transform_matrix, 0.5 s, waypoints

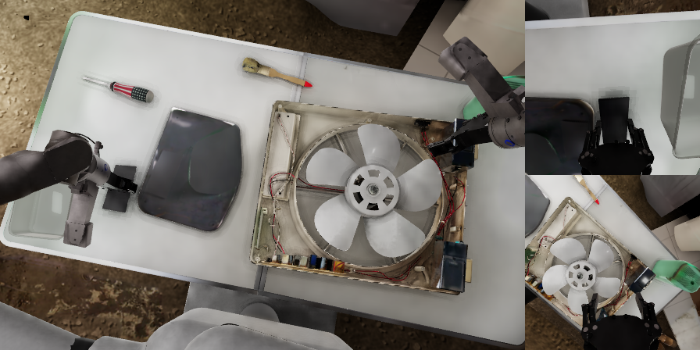R 444 -263 274, 16 15 -98, 69 -72 0, 70. L 275 376 28, 0 0 -100, 0 100 0, 51. Camera 159 20 1019, 20 4 -98, 19 -98 0
right matrix: 0.703 0.693 0.159 0.444 0.677 -0.721 0.148 -0.263 0.217 0.003 -0.976 0.274; gripper: 0.070
left matrix: -1.000 -0.001 0.000 0.275 -0.001 1.000 0.000 0.376 0.000 0.000 -1.000 0.028; gripper: 0.051

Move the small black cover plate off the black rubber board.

right matrix: 0.698 0.706 0.121 0.444 0.695 -0.709 0.120 -0.262 0.170 0.001 -0.985 0.274
left matrix: -1.000 -0.003 -0.002 0.275 -0.003 1.000 0.000 0.381 0.002 0.000 -1.000 0.013; gripper: 0.040
